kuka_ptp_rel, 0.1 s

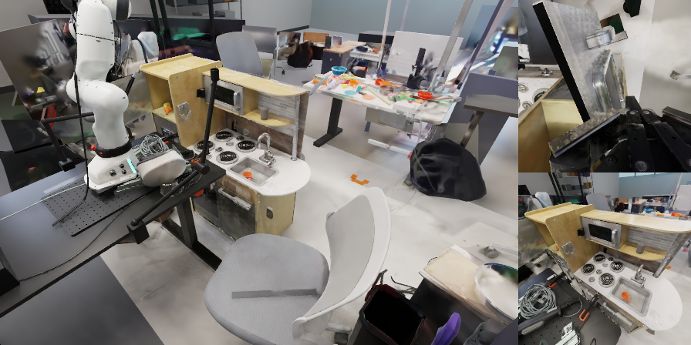R joints 12 20 55 -111 -27 116 78, 289 507 415, 9 -10 -99, -4 99 -11, 0. Camera -317 -1081 903, 60 54 -60, 67 -74 1

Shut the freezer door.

PTP_REL {A1 -0.17, A2 -0.18, A3 0.05, A4 -0.21, A5 -0.04, A6 0.02, A7 -0.16}
